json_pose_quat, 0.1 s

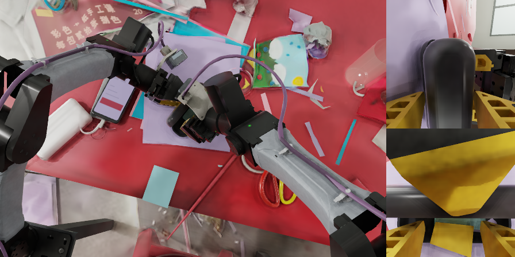R 363 37 37, 26 53 -81, 90 -44 1, 56. L 386 71 51, -20 -93 -32, -15 -29 94, 50. Camera 147 9 736, 25 4 -97, 21 -98 2
{"right": {"position": [0.363, 0.037, 0.037], "rotation": [0.162, -0.805, -0.505, -0.265], "gripper": 0.056}, "left": {"position": [0.386, 0.071, 0.051], "rotation": [0.582, 0.803, -0.122, -0.038], "gripper": 0.050}}

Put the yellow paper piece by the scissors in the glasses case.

{"right": {"position": [0.359, 0.029, 0.055], "rotation": [0.162, -0.807, -0.501, -0.268], "gripper": 0.057}, "left": {"gripper": 0.046}}
